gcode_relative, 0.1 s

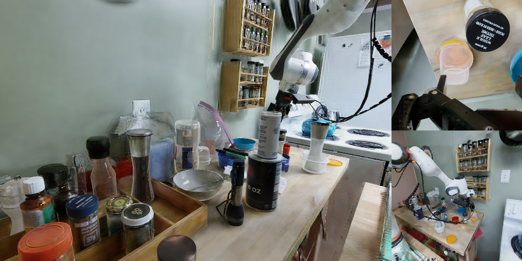R 543 -298 131, 31 -4 -95, 21 98 2, 88. Camera 110 721 313, 68 -70 -22, -72 -70 2

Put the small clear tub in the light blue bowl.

G91 G1 X3.3 Y-4.9 Z-2.1 A-0.2 B-0.4 C-0.2 S87.6
